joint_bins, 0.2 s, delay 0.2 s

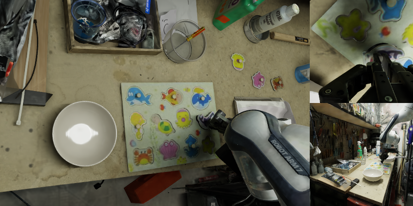R joints -33 18 -4 -126 24 156 -20, 489 -355 34, 24 -1 -97, 60 79 14, 11. Camera 444 203 715, 13 -48 -87, -6 -88 48

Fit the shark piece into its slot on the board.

128 128 128 128 128 128 128 0
